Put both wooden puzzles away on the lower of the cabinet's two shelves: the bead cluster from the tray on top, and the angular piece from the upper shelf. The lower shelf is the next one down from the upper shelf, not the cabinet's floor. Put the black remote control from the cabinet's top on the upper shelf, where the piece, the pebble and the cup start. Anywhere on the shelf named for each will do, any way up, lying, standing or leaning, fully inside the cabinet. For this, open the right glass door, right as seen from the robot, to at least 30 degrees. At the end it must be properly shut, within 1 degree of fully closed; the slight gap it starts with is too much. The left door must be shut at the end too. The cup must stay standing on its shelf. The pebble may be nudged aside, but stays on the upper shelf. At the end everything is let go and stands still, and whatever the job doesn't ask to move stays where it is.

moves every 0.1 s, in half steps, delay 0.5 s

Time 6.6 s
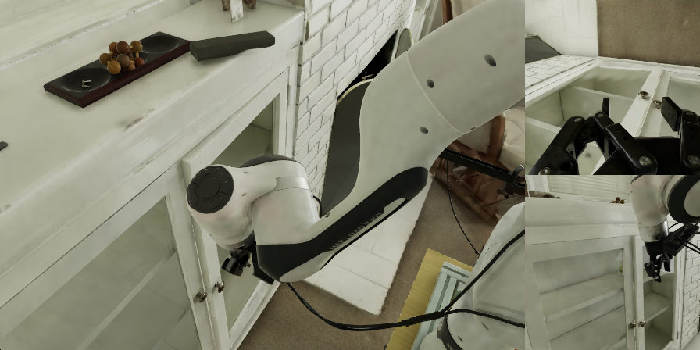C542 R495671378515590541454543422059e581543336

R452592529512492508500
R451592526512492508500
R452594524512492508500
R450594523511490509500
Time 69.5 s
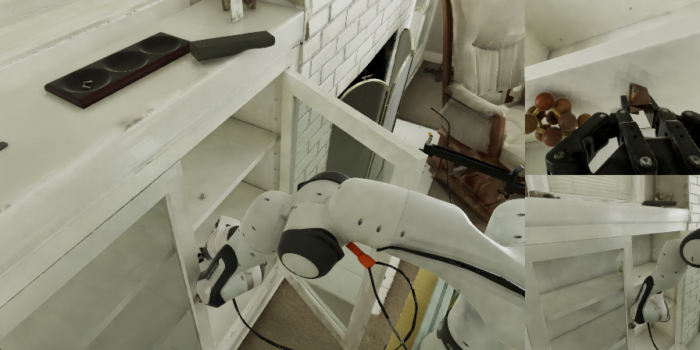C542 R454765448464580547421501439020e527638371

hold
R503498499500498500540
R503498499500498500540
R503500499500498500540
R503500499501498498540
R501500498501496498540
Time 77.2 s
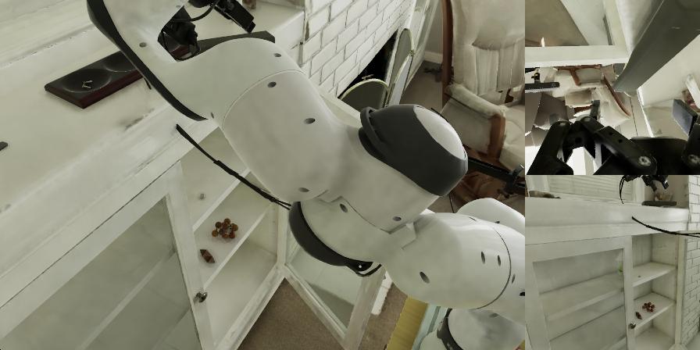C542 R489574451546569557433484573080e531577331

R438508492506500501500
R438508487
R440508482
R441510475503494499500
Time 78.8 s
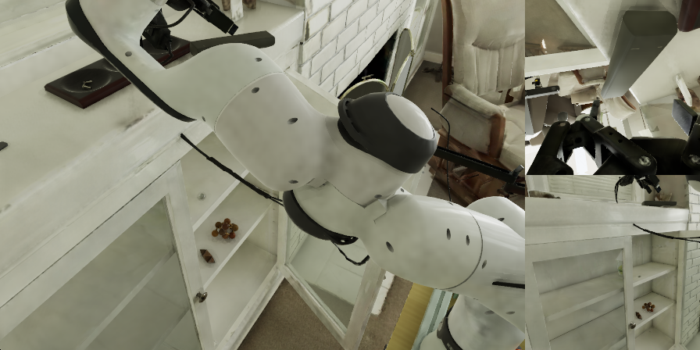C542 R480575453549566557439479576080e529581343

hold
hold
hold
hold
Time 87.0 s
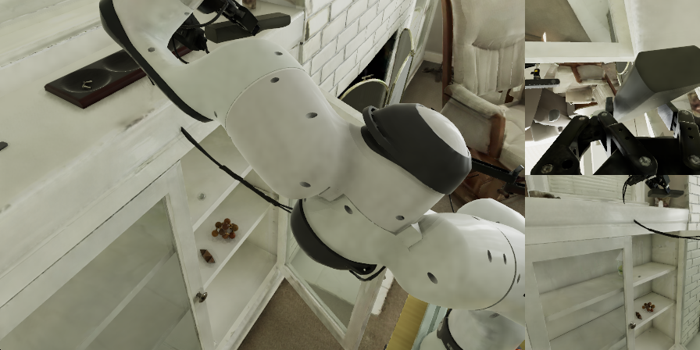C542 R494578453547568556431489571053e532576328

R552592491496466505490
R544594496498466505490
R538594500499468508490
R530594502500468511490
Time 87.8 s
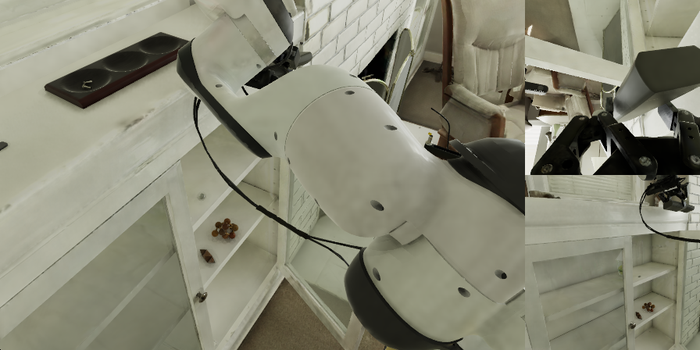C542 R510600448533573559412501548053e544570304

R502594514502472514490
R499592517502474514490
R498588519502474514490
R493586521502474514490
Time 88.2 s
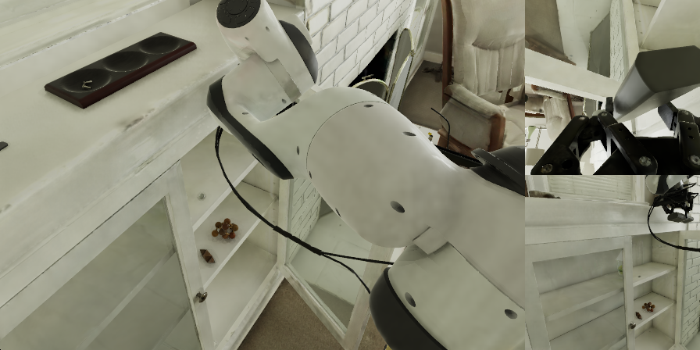C542 R513614449524574563406501534053e548569299

R492584527501474516490
R490582533501476516490
R489580534500478515490
R483578536499478513490
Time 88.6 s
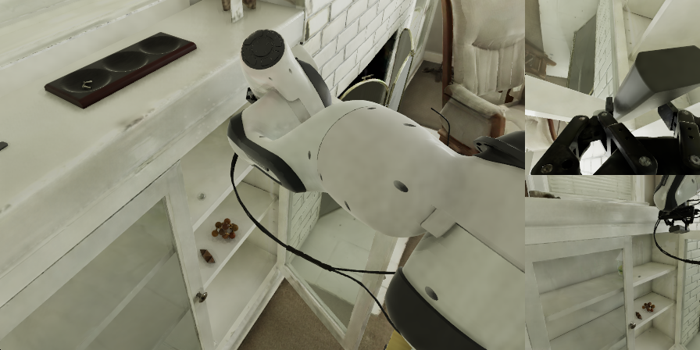C542 R512628450513573567402499521053e550566301

R480576535499478513490
R475572537499478513490
R470566537500478511490
R465560539498476510490
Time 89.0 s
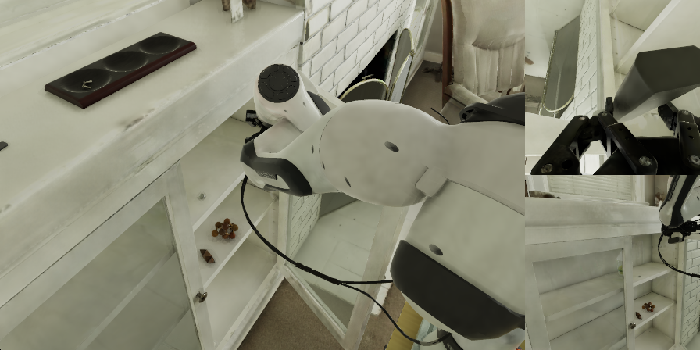C542 R509642452502573568400496507053e551561309

R459554541498476510490
R457548542498476510490
R457544542498476510490
R455542541499476508490
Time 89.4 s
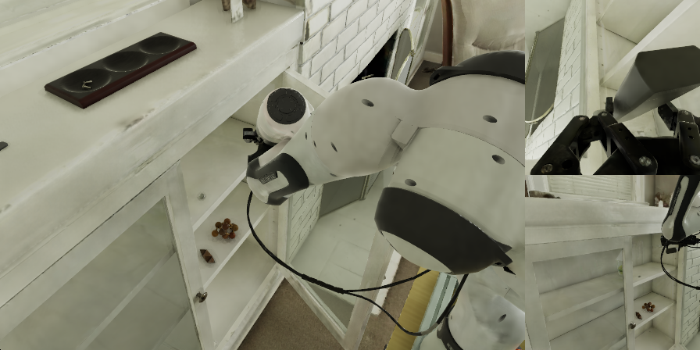C542 R504656455493574567400494495053e549559323

R454544538499476506490
R452544538499474506490
R451548535499472506490
R449552536501468507490
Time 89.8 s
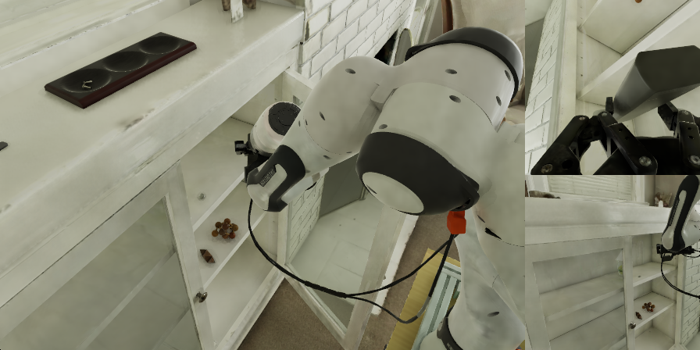C542 R495668459482575564402492482053e548559340

R450556539502466510490
R445564539503462512490
R442572540502460514490
R443574538504462515490
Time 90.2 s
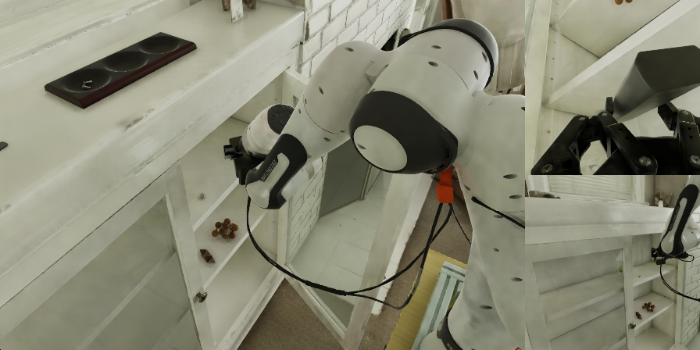C542 R484674463470575559406488468053e550561357

R448574533501468516490
R451570526501474516490
R465562515499482513490
R471558511498488510490
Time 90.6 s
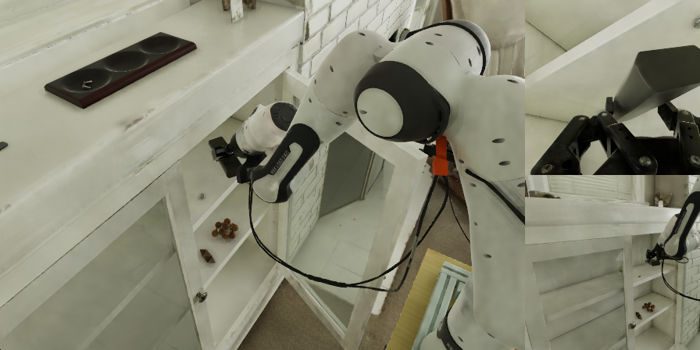C542 R473677467455573551416484449053e556565373

R478556505497492507490
R479556502498494505490
R485556500498494505490
R489558500496494505490
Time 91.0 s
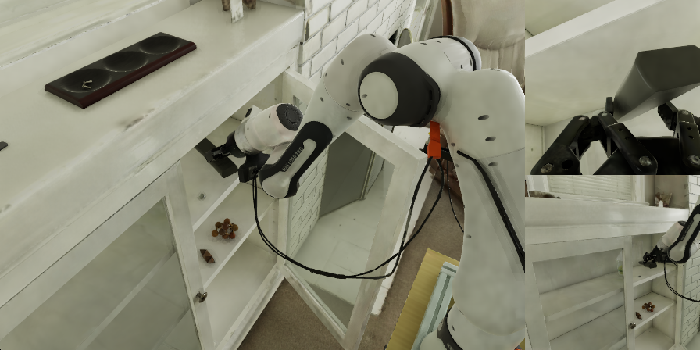C542 R465681471442569544427480434052e562574389

R492558499496496505490
R496558500497496503490
R496558500
R498554495
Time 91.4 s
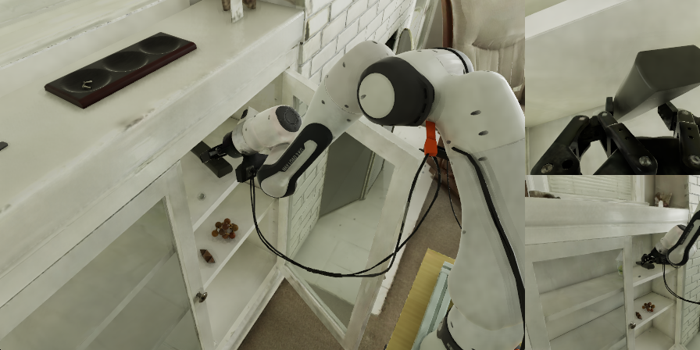C542 R461683473437566541432479430052e564580395

R501550492493498501490
R505548489494500499490
R511548490494500499490
R512550488494502499490
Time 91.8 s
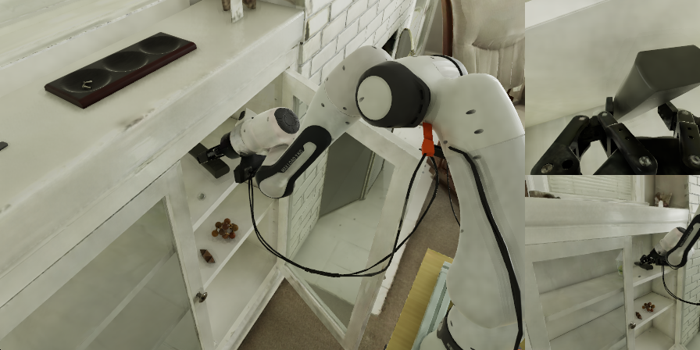C542 R458685475435565540434478428052e565583398

R511550485494502499490
R510544487494502499490
R508530493
R505512498
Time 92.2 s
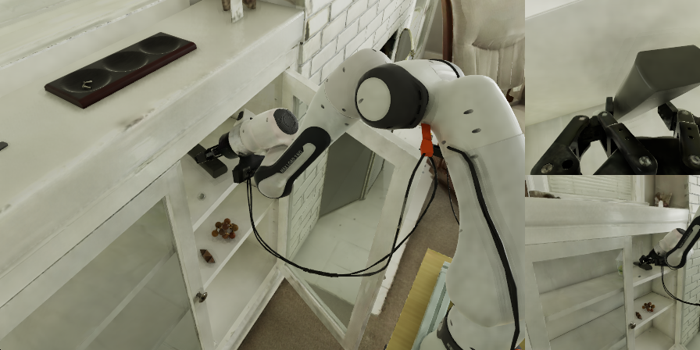C542 R457685476434564539435478427052e565586399

hold
R504498502
hold
hold
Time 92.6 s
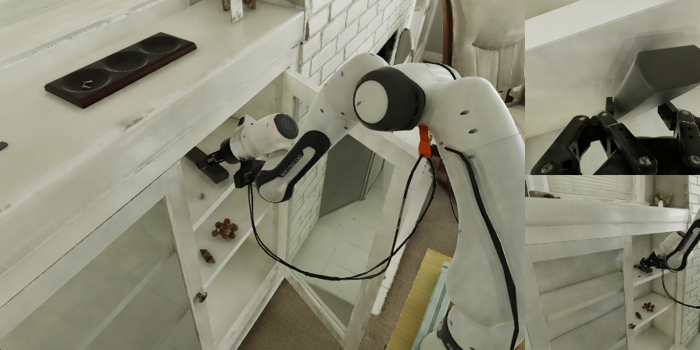C542 R458690474434565538435477428052e565588400

R499498497
R498498495
R498498495
R500498496
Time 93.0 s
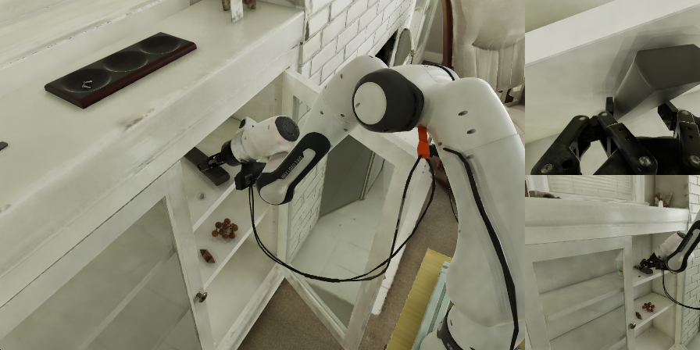C542 R458691474434565538435476428052e565588400

hold
hold
hold
hold
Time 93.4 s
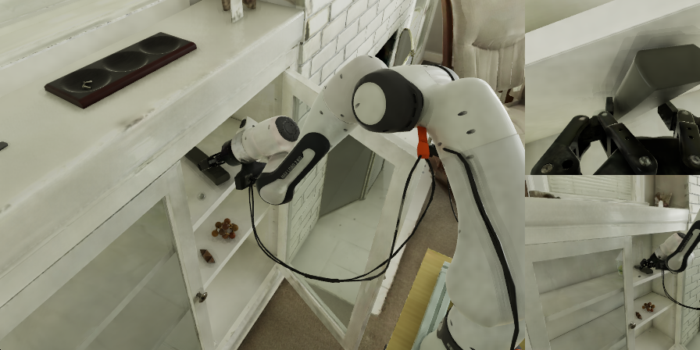C542 R458691474434565538434476428052e564588400

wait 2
R501498498501498498524
R503498499501498498524
R503498499501500498524
R503498499499500497518
R503502497498500499509
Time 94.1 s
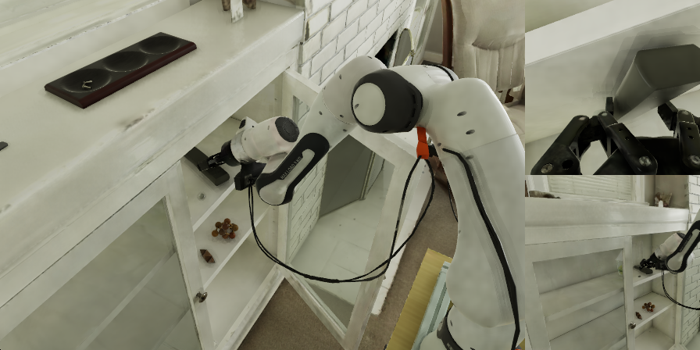C542 R458691474434565538435476428052e564588400

R503504499
R503506499
R502504501
hold
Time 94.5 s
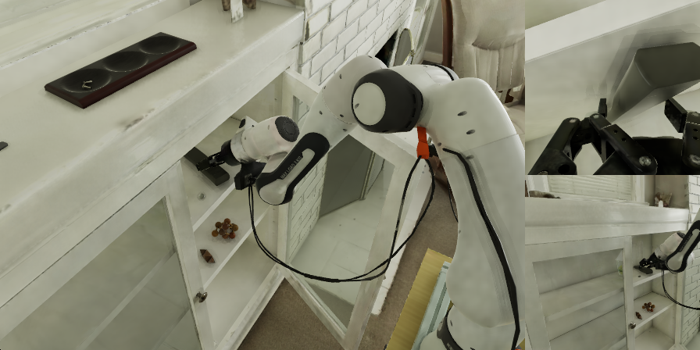C542 R458691474434565538435476428070e564588400

hold
hold
R498502499
R496502498
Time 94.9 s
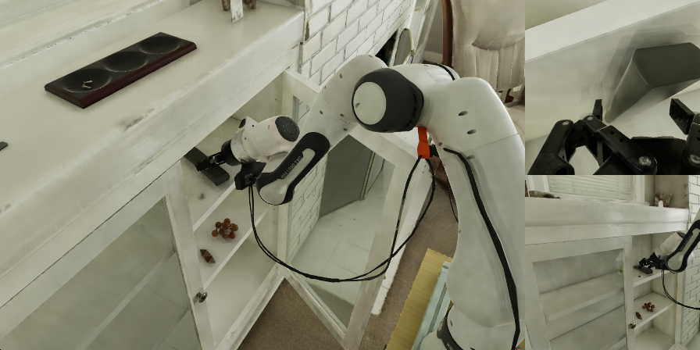C542 R458691474434565538435476428076e564588400

R496502498
hold
R520488489502502496500
R541474477501504494500
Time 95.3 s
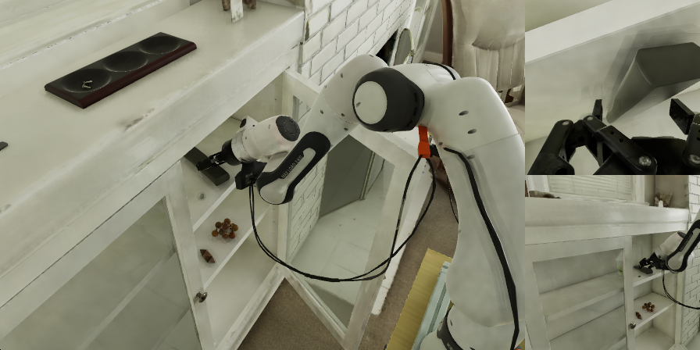C542 R458691474434565538434476428076e565588400

R565462464502508486500
R580452455503512479500
R569452459504512482500
R572450452503512479500
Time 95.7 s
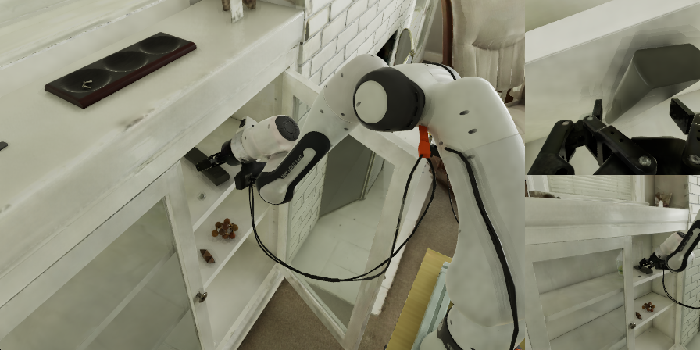C542 R458691474434565538435476428076e565587400

R581452451503514475500
R588458452503514473500
R592450452504512471500
R590444451504510471500
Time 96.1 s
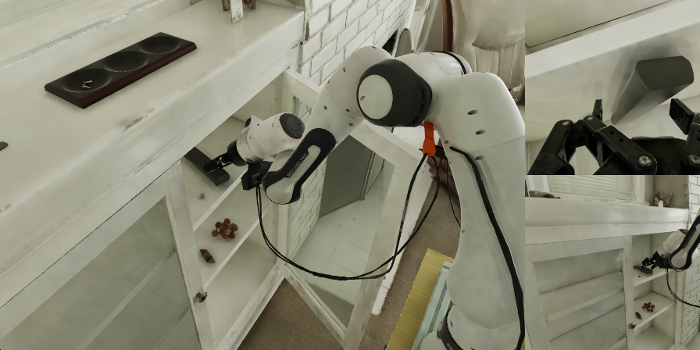C542 R465689470440569539432481429076e564580395

R589442455503510473500
R598426454502506470500
R606412451503504469500
R612392452502498470500
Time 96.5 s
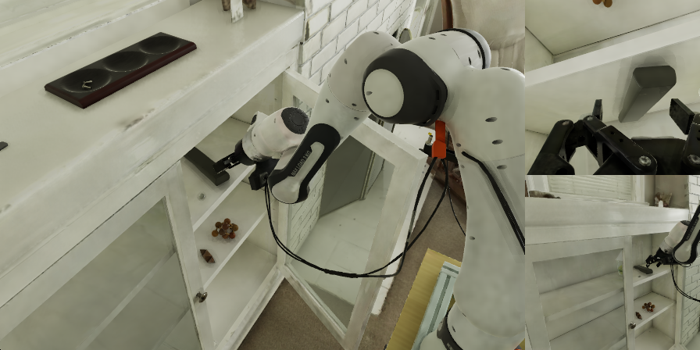C542 R475684465450575543427490433076e563568383

R613378450502492472500
R611370449500486476500
R612366456498482479500
R609366459498478481500
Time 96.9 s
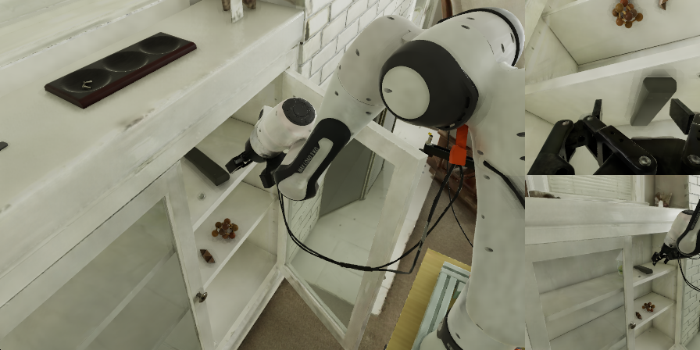C542 R488678459464581546424503436076e565557369

R605366462496476485500
R601368467494472489500
R599370470492470490500
R601378476490468493500
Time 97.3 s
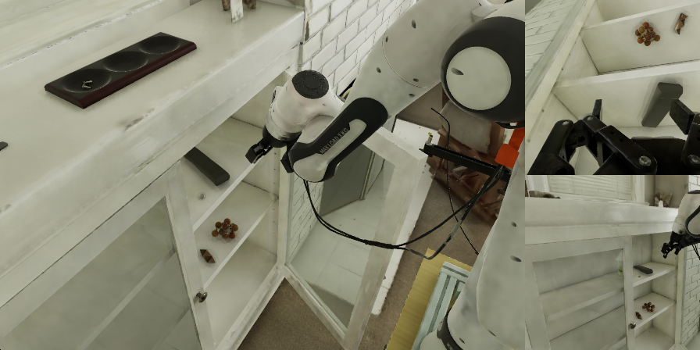C542 R503663455476586546427515434076e579546356

R598384477488468497500
R586402484487470500500
R573418489488472503500
R563436498488472503500
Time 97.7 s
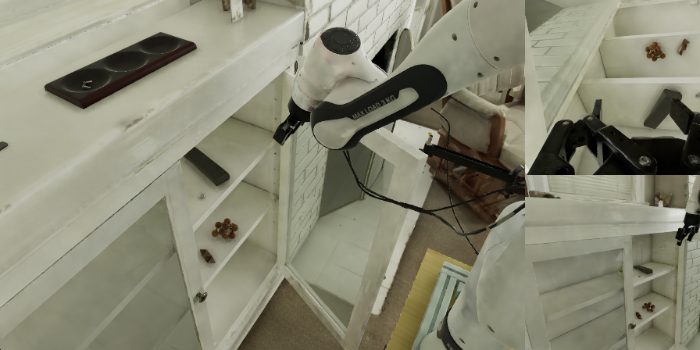C542 R520644452482589542436522426076e599541344

R557448504487474505500
R559458509486474507500
R561464515486474507500
R567472517485474509500
